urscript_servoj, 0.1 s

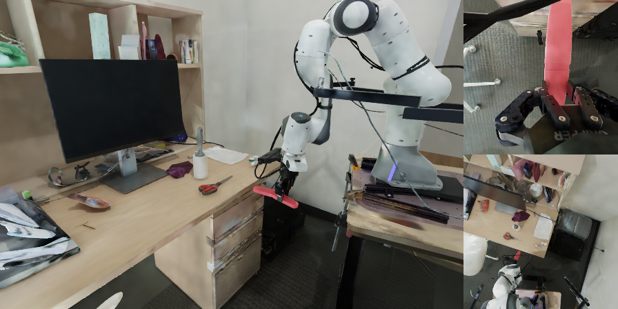R joints 22 34 -6 -139 -88 177 -61, 373 162 -6, 13 -7 -99, -24 -97 4, 40. Camera 172 1062 521, 40 -84 -36, -90 -43 0
servoj([0.3828, 0.6009, -0.1130, -2.4226, -1.5320, 3.0915, -1.0608])
rq_move(139)

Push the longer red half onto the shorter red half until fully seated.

servoj([0.3599, 0.6307, -0.1119, -2.3910, -1.5277, 3.1411, -1.1063])
rq_move(255)
